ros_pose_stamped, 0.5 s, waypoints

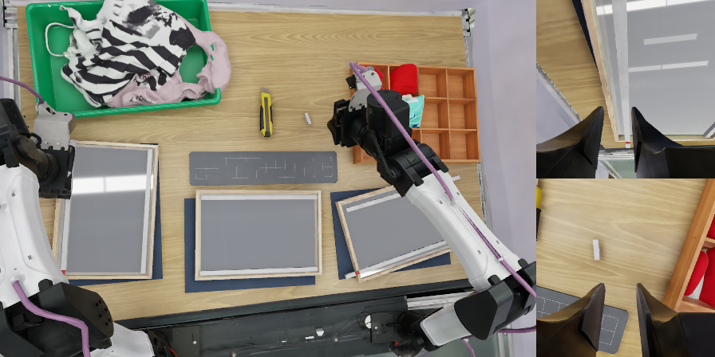R 485 -107 85, 61 20 -76, 31 -95 0, 32. L 334 474 61, -1 1 -100, -6 -100 0, 26. Camera 304 199 864, 7 -18 -98, -2 -98 18
right_pose: {position: {x: 0.4853, y: -0.1067, z: 0.0849}, orientation: {x: -0.928, y: -0.146, z: -0.339, w: 0.054}}
right_gripper: {position: 0.0319}
left_pose: {position: {x: 0.3340, y: 0.4737, z: 0.0611}, orientation: {x: -1.000, y: 0.031, z: 0.003, w: 0.002}}
left_gripper: {position: 0.0264}

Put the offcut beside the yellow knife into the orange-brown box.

right_pose: {position: {x: 0.5078, y: -0.0613, z: 0.0515}, orientation: {x: -0.906, y: -0.156, z: -0.388, w: 0.069}}
right_gripper: {position: 0.0322}
left_pose: {position: {x: 0.3338, y: 0.4741, z: 0.0611}, orientation: {x: -0.999, y: 0.031, z: -0.003, w: 0.005}}
left_gripper: {position: 0.0268}
